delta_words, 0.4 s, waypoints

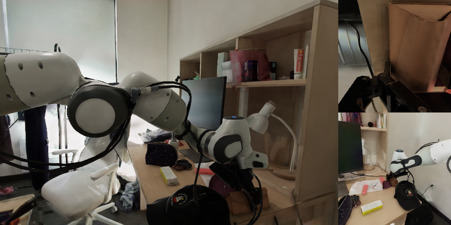R 302 421 604, 22 97 6, -27 0 96, 70. Camera 432, 0 12 99, 100 -1 0

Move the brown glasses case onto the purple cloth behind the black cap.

R left 2 up 48 tipaway 1 cw 2 tipright 5 open 19
